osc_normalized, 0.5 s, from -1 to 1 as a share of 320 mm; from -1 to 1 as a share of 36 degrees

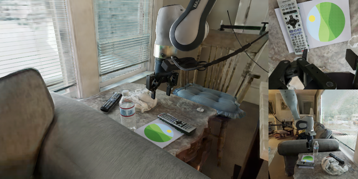R 489 179 162, 2 1 -100, 49 87 2, 72. Camera 219 794 491, 50 -76 -41, -83 -55 1

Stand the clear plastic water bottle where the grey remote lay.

[0.233, 0.217, 0.144, 0.007, 0.001, -0.464, -0.64]
